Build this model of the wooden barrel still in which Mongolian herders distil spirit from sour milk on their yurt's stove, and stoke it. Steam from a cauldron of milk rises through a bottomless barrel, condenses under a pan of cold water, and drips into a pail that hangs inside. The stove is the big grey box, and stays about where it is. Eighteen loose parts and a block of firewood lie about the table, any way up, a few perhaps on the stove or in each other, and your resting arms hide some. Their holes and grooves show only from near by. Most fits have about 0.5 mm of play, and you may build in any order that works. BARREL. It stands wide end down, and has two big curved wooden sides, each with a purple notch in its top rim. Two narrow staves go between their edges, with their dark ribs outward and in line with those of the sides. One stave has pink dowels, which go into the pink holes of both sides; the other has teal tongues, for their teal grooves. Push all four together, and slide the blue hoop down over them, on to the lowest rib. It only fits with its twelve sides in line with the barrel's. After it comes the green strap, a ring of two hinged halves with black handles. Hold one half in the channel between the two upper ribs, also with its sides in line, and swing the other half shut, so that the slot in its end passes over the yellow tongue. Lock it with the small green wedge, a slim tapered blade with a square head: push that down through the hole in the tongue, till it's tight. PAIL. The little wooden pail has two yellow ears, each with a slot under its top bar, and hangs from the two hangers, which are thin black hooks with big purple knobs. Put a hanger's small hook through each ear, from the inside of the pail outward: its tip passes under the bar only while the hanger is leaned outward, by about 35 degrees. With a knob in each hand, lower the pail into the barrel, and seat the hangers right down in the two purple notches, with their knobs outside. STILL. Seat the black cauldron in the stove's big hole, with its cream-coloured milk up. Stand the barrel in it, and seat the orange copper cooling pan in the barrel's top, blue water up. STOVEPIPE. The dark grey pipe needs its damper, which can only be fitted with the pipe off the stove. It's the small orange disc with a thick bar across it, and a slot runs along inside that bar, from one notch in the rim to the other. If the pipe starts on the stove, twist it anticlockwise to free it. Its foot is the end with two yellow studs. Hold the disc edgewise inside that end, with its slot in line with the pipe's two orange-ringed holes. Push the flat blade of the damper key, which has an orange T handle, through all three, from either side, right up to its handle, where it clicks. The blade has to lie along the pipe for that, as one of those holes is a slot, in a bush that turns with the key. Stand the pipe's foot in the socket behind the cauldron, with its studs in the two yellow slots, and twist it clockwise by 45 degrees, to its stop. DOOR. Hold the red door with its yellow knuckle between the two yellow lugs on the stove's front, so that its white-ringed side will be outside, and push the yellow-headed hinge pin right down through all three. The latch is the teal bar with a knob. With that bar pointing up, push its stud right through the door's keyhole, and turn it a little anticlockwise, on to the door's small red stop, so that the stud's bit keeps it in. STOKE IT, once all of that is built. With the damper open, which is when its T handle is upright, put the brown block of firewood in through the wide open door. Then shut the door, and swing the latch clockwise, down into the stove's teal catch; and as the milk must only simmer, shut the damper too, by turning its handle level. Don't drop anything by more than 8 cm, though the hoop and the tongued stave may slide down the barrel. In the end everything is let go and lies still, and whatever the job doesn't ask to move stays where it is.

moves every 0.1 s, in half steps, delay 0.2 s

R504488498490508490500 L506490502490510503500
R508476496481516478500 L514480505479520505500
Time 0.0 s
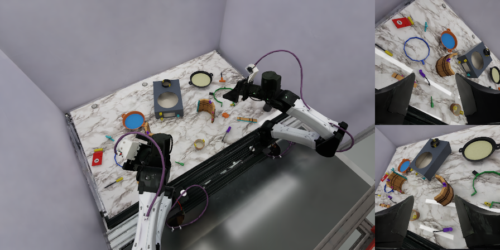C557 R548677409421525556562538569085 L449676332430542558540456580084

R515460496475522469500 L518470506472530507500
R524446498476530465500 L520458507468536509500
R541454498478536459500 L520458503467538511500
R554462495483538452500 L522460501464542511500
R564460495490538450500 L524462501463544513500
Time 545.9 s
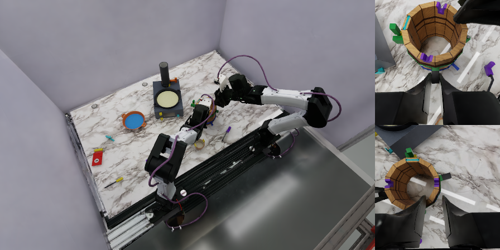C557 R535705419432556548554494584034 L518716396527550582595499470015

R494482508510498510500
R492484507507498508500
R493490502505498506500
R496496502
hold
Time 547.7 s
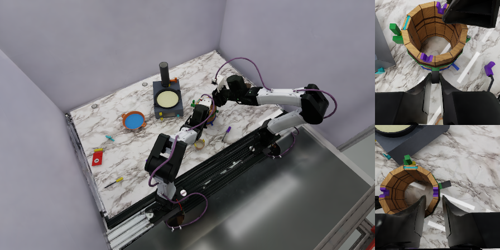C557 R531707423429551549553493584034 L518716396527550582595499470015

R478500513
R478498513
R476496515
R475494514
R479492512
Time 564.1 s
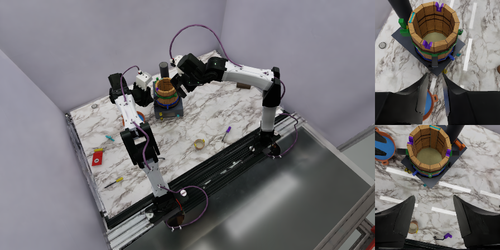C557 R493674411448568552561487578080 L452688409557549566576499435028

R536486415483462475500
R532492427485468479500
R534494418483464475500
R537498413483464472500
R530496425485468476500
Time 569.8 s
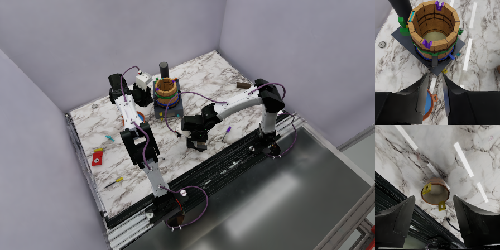C557 R513728363474597500500500600080 L452689409556549566576499436028

R494518505
R496514505
R498510506
R498506506
R501504506
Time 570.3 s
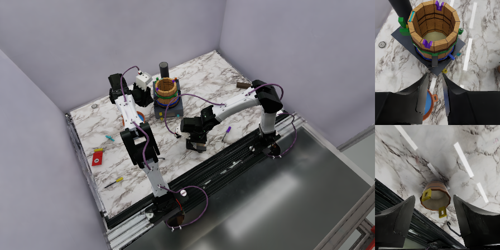C557 R512731363474597500499500600080 L452689409556549566576499436028

R501504506
R502504507
R501504506
R501502506
hold
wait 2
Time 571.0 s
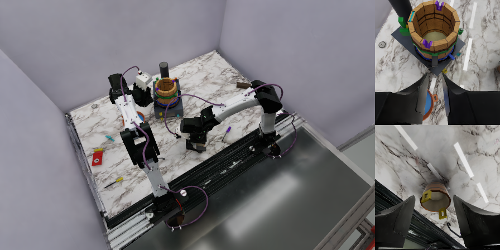C557 R512732363474597500499500600080 L452689409556549566576499436028

R502500501498502499463
R502500501498502499463
R502500501498500499473
R500500500498500499488
R500500500498500499488
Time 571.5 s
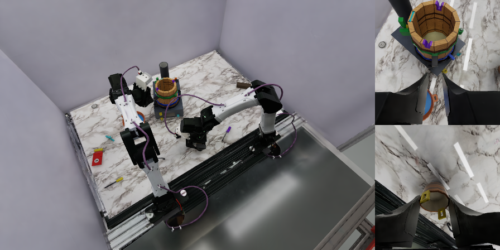C557 R512732363474597500499500600056 L452689409556549566576499436028

R500500500498502499488
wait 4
R494472508
R489446514500498500490
R470446537
R449454555502492501490
R446474562503490500490
R448492566504488498490
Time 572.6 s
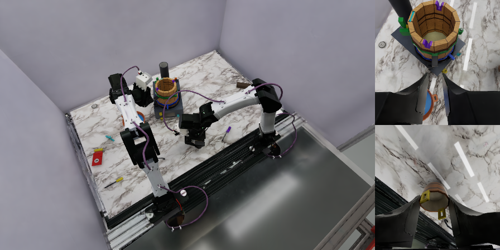C557 R509727366474597499500501600056 L452689409556549566576499436028

R453494560504486498490
R452488554503486500490
R461482539503488502490
R466482532502490501490
R474484525502490501490
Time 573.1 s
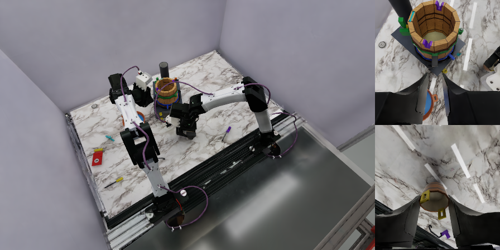C557 R499728379475597500497500600056 L452689409556549566576499436028

R471484526502492501490
R475486527502494501490
R479484522502494501490
R481482516500494503490
R480482513500494503490
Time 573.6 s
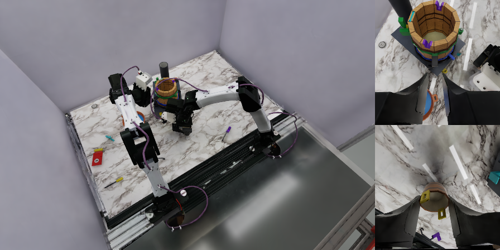C557 R494728385476597499493499600056 L452689409556549566576499436028

R482482511
R482484514
R486484512
R488484509
R490482503
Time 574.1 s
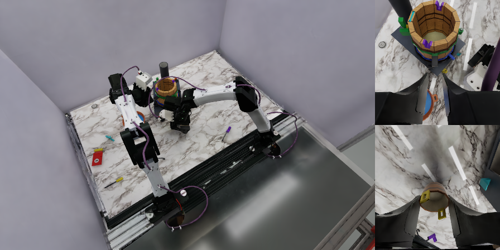C557 R492728387476597499492499600056 L452689409556549566576499436028

R491482498
R491482498
R491482498
R491484498
R497490498
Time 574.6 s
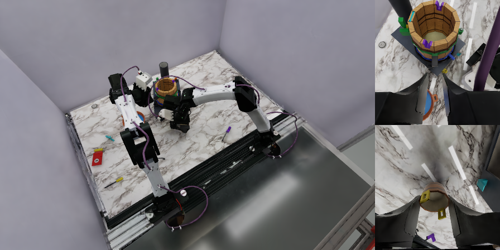C557 R491728388476597499491499600056 L452689409556549566576499436028

R500494497
hold
hold
hold
hold
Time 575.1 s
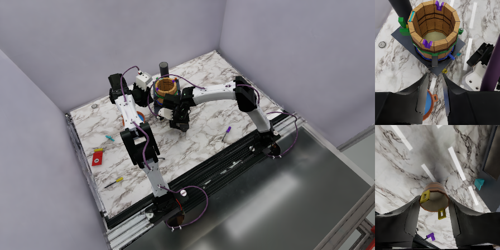C557 R491726388475597499491499600056 L452689409556549566576499436028

R497506500
R498514499
R497520498502498501490
R497526498
R498532499
R501532498
R504536498
R504536498
R504534498
